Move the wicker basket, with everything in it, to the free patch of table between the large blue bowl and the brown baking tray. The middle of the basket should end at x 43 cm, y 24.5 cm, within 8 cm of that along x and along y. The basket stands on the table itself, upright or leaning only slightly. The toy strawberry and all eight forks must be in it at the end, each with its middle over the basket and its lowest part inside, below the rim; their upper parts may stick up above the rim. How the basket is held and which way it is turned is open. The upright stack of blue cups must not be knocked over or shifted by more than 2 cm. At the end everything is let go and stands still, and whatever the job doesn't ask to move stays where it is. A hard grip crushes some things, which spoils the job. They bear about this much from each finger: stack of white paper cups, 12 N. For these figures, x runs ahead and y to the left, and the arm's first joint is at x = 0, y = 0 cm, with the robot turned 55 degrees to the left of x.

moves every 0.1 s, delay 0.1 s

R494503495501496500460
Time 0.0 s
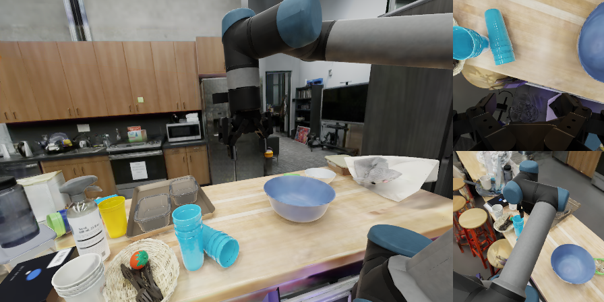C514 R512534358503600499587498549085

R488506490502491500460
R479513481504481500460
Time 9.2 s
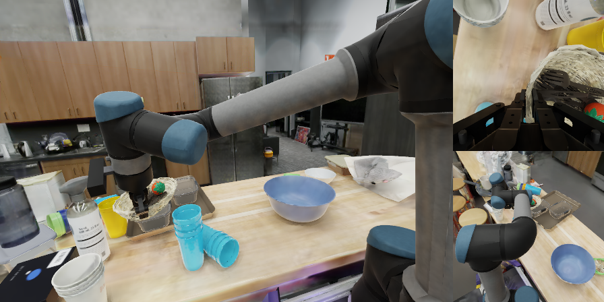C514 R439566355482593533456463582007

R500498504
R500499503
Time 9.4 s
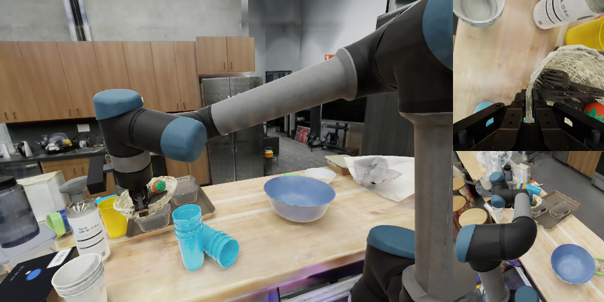C514 R439565355483593533457463582007

hold
hold
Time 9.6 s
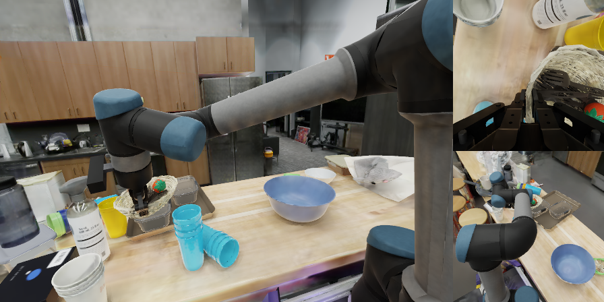C514 R439565356483593533457463582007

hold
hold
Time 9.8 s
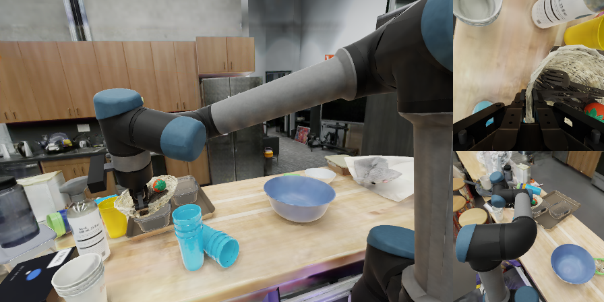C514 R439565356483593533457463582007

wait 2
R503499506
R507497513
R518493528
R528490540
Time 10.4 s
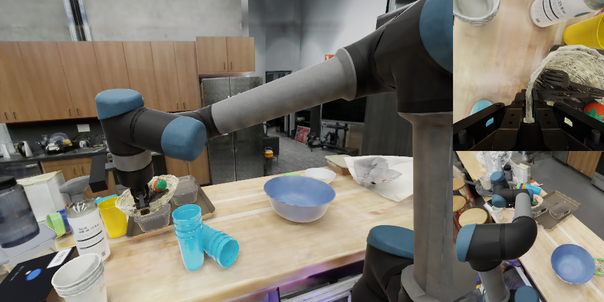C514 R440565358483593533457463582007

R543487553
R556486561
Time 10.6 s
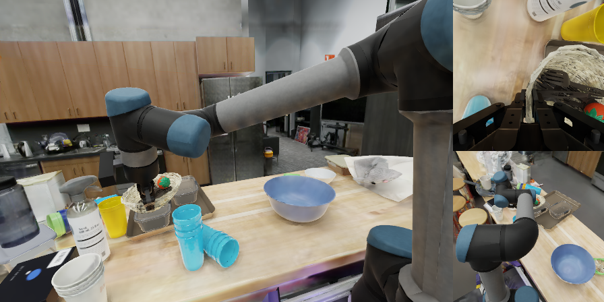C514 R443564362483593533457463582007

R569488563
R578491563500501500493
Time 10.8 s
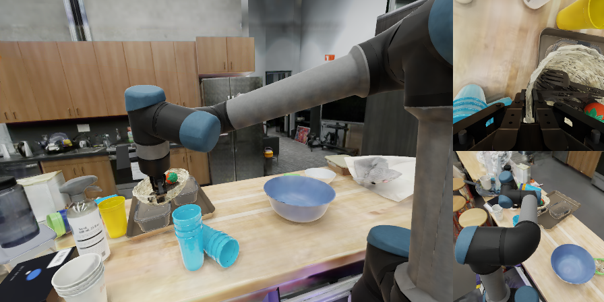C514 R449563370483593533457463582007

R585496558
R590500554
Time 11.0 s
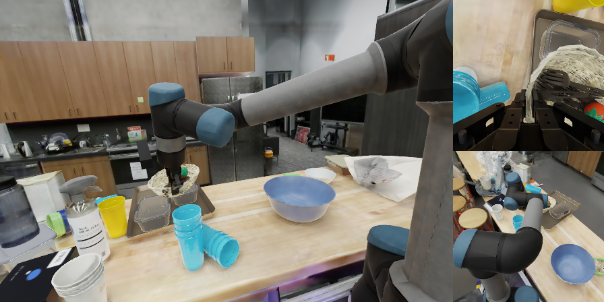C514 R458561378483593533457463582007

R593508548
R596514543
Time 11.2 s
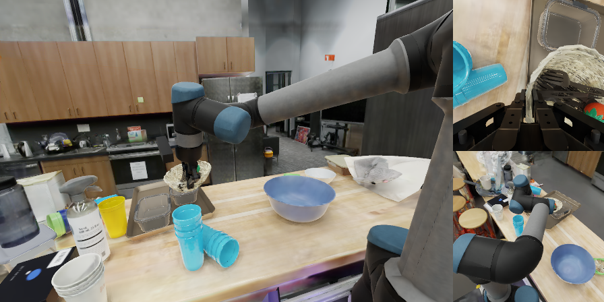C514 R468561385484593533458463583007

R595526536
R593536531
